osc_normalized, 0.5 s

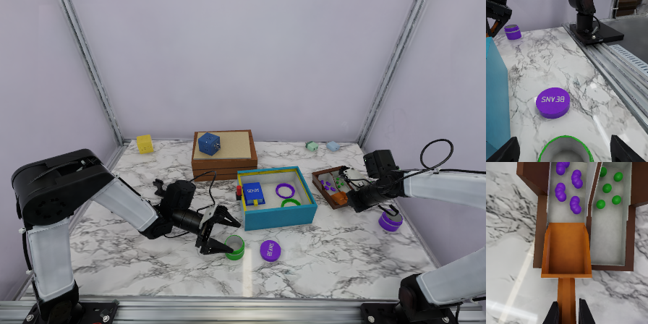R 321 -368 67, 48 5 -87, 36 -92 15, 14. L 181 21 80, -22 -94 -27, -97 24 -5, 77. Camera -180 1 658, 76 -1 -64, 0 -100 1

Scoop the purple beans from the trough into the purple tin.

[0.025, -0.012, -0.011, 0.173, 0.057, -0.052, 1.00, 0.000, 0.000, 0.000, 0.000, 0.000, 0.000, -0.63]
